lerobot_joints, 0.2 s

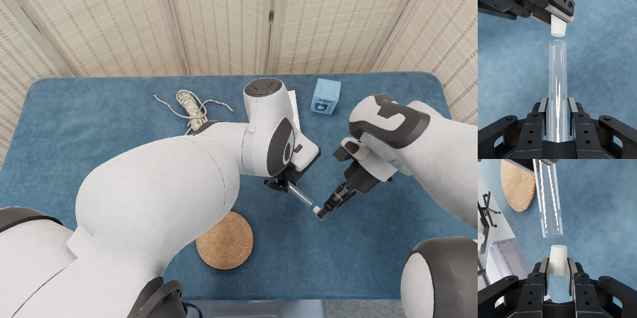R joints 7 27 -15 -119 34 100 -115, 423 -190 91, -52 53 -66, 43 -51 -75, 18. L joints -23 27 -6 -112 -24 133 72, 491 -99 101, -23 -27 -94, -77 64 0, 19. Camera 218 8 871, 40 3 -92, 6 -100 -1
{"right_j1.pos": 7.5, "right_j2.pos": 27.5, "right_j3.pos": -14.9, "right_j4.pos": -118.6, "right_j5.pos": 34.2, "right_j6.pos": 99.7, "right_j7.pos": -115.0, "right_grip.pos": 21, "left_j1.pos": -23.4, "left_j2.pos": 27.3, "left_j3.pos": -6.4, "left_j4.pos": -112.0, "left_j5.pos": -23.6, "left_j6.pos": 132.7, "left_j7.pos": 72.5, "left_grip.pos": 22}

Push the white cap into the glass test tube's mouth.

{"right_j1.pos": 7.2, "right_j2.pos": 26.6, "right_j3.pos": -15.2, "right_j4.pos": -119.6, "right_j5.pos": 35.9, "right_j6.pos": 100.1, "right_j7.pos": -115.1, "right_grip.pos": 0, "left_j1.pos": -23.4, "left_j2.pos": 27.3, "left_j3.pos": -6.4, "left_j4.pos": -112.0, "left_j5.pos": -23.6, "left_j6.pos": 132.7, "left_j7.pos": 72.5, "left_grip.pos": 0}
